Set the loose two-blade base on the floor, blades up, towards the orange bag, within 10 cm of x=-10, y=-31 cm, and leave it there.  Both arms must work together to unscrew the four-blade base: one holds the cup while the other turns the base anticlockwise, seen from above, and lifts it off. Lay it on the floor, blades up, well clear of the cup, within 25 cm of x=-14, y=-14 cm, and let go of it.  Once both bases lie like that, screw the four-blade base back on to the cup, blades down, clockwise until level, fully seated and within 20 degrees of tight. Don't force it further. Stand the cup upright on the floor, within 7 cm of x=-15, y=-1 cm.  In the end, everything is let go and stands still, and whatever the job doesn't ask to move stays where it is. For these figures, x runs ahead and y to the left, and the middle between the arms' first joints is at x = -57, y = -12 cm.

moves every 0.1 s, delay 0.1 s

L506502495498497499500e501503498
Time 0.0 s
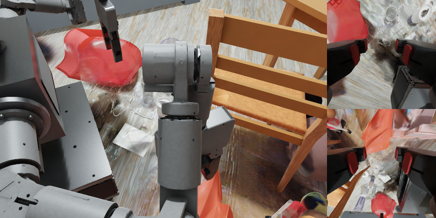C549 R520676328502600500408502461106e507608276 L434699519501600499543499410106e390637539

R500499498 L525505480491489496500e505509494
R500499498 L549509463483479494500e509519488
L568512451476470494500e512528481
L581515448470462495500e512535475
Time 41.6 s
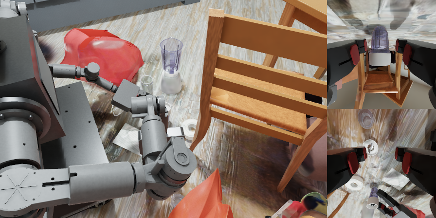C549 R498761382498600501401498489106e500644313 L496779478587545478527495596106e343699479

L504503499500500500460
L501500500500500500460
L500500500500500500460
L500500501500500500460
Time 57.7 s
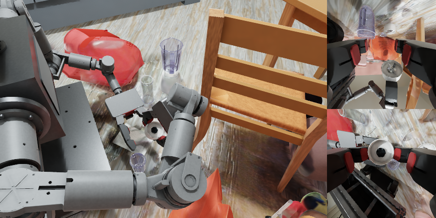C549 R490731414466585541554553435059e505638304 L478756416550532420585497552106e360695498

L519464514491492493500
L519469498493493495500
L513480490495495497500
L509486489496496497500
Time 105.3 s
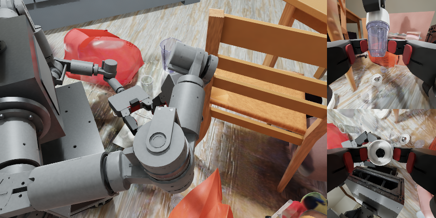C549 R500698398475592531535538414059e505600299 L492716403558494418418502442039e365696486

R499500500496513504490
R499500500495516505490
R500500500496517506490
R500499500496517506490
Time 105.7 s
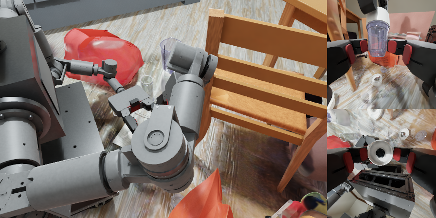C549 R500698398475592531515535408059e505599299 L492717403558494418418502442039e365696487

R499500500495516506490
R500500500495516505490
R499500500496517505490
R500500500496517505490
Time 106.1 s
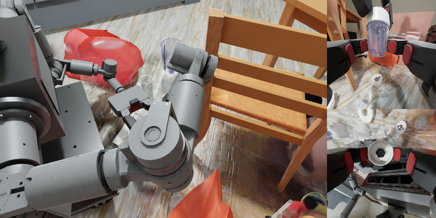C549 R500698398475592531486528405059e504597299 L492717403558494418418502442039e365696487

R500500500496516506490
R500499500495516506490
R499500501495517506490
R499500501496517505490
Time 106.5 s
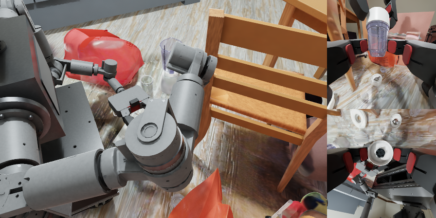C549 R500698397475592531464520409059e504596299 L492717403557494418418502442039e365696487

R500500500496517505490
R499500500495516506490
R499500500495516506490
R499500501496517505490
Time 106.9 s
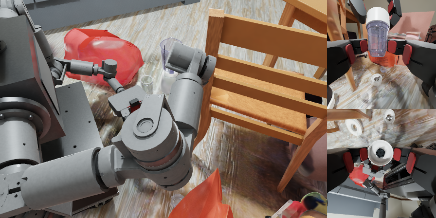C549 R500699398475592531441511420059e503594299 L492717403557495418418502442039e365696487

R500500500496517505490
R500499500496517506490
R500499500495517506490
R500500501495517505490
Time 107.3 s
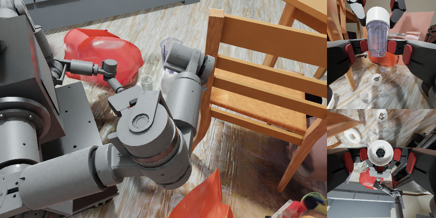C549 R500698397475592531422500437059e503592299 L492717403557494418418502443039e365696487

R499500501495516505490
R500499501496516506490
R500500500498510503490
R500500500499503501490
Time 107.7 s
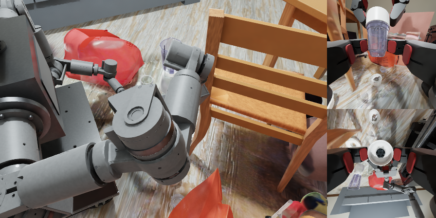C549 R500699398476592530410491457059e502591300 L492717403557495418418502442039e365696487

hold
hold
hold
hold
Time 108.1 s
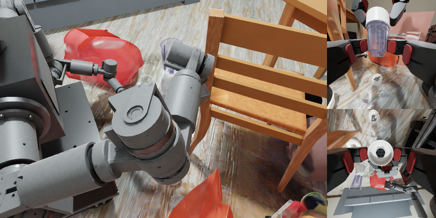C549 R500698398476592531410490457059e502591300 L492717403558495418418502442039e365696487

L499501500
L499502500
hold
L500502501
L499502501
L500500500
L500500500
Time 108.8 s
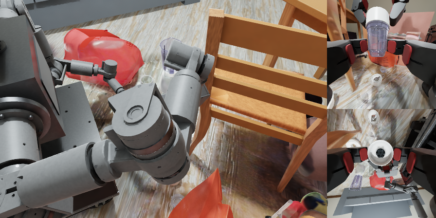C549 R500699398476592530410490457059e502591300 L492717403558494418418502442040e365696486

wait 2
L501500502500500500540
L501500503500500500540
L502500505500500500540
L502500506500500500532
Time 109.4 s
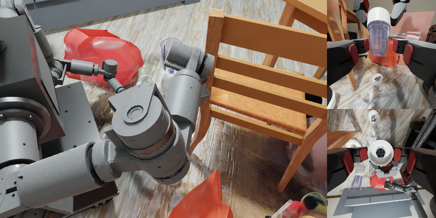C549 R500699397476592530410490457059e502591300 L492717404558494419419502442075e365696487

L502499506500500500540
L502499505500500500511
L502498504506500505500
L501496502512500509500
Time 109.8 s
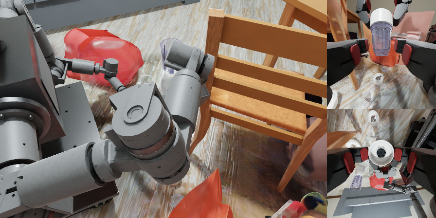C549 R500699397475592530410490457059e502591300 L493717406557497418418502442104e366696489

L501496500514500509500
L500498500515501510500
L500499501515501510500
L502496502515500509500
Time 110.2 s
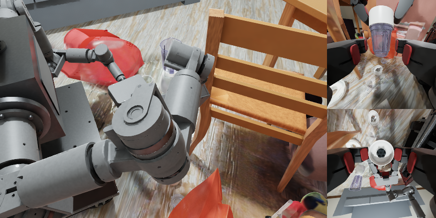C549 R500699397475592530410490457059e502591300 L493715406555521419417501444106e363693501

L502497501515500509500
L502496501515500509500
L503496501516500509500e545478507
L503494500515500509500e552473504
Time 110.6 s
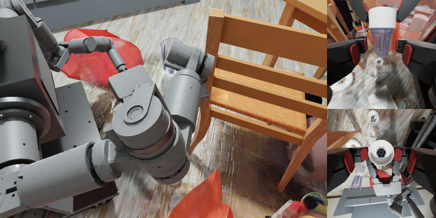C549 R500699397475592530410490457059e502591300 L493714406550545426417501444106e376686508

L503494500515501509500
L502495499515501510500
L503494499515500510500
L503494499515500509500
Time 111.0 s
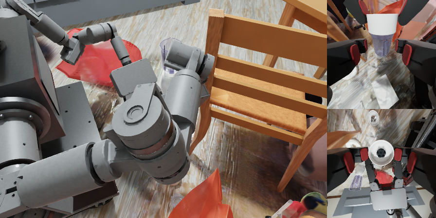C549 R500699397475592530410490457059e502591300 L494711405540569440416501445106e399672506

L502495499508500505500e528478482
L500497499e507496490
hold
hold
